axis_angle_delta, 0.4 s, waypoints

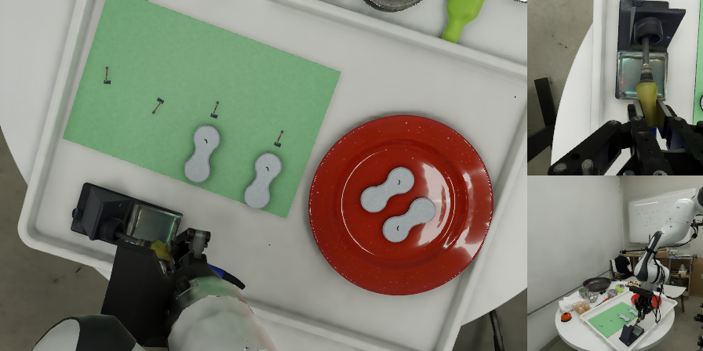R 503 97 81, 10 34 -94, 96 -26 1, 18. Camera 725 -34 855, -15 2 -99, 2 -100 -3

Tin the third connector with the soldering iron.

position: 0.3 1.2 -0.4; rotation: 0.67 -0.11 0.74 0.8; gripper: 0.0
